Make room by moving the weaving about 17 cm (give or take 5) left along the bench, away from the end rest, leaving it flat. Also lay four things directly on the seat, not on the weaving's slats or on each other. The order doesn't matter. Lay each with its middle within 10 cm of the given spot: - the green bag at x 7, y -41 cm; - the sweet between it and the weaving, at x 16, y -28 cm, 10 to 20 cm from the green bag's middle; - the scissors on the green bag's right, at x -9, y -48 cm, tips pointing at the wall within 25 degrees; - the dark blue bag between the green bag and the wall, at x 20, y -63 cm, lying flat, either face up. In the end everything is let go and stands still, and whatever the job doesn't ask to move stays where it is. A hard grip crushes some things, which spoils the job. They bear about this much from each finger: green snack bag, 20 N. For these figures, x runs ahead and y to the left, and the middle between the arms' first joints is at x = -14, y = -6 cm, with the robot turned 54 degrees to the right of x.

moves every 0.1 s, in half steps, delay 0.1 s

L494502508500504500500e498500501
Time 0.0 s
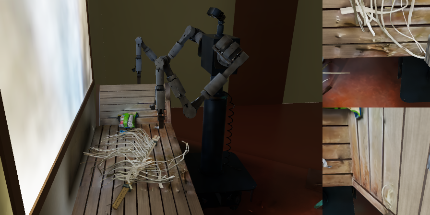C520 R455651796498600502492498600083e503621811 L499651586501600501492499600082e537629585

R501498494 L478508526501518502500e498500507
R501498494 L461518556501534502500e494498515
L446530589501548504500e491498523
L439540618504562505500e487496529
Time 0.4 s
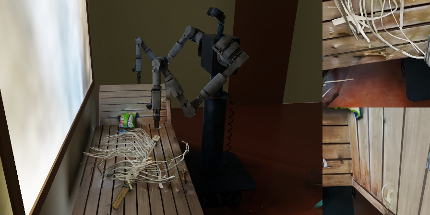C520 R455651796498600502492498600082e503621811 L493654595500600502510498599082e535629587

L444550643504570502500e484494534
L455562662505576503500e482492541
L471574678505580503500e486492546
L490584682507580502500e484490550
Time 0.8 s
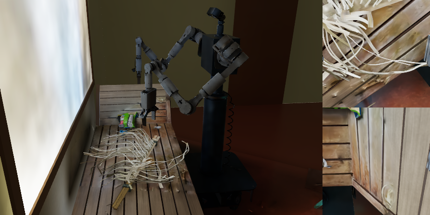C520 R455651796498600502492498600082e503621811 L482666628499600508560494580082e532628595

L506590680507580502500e485490551
L522596667507576502500e485488551
L532596651505570503500e488488551
L534596628505564506500e491490549
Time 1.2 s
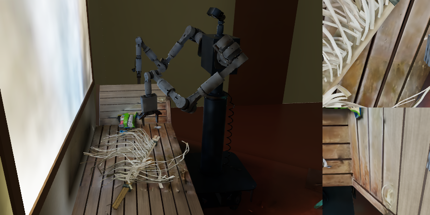C520 R455651796498600502492498600082e503621811 L485687669505599515596491527082e529625606

L533592608505558506500e494490546
L529584585504550507500e496490542
L522570565502540509500e497492537
L514558545502532509500e499494530
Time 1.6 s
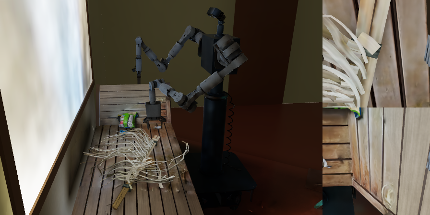C520 R455651796498600502492498600082e503621811 L491703688506598517600495492082e528623614

L507542530501524507500e499494521
L503524516500514503500e499496514
L499510506e499498506
L497502500
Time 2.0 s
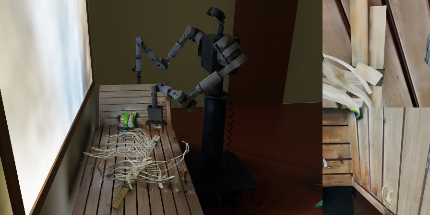C520 R455651796498600502492498600082e503621811 L493710694505598517598498478082e528622619

hold
L497502497
L497502497
hold
L496510501
L496520501
L497524500500500503500
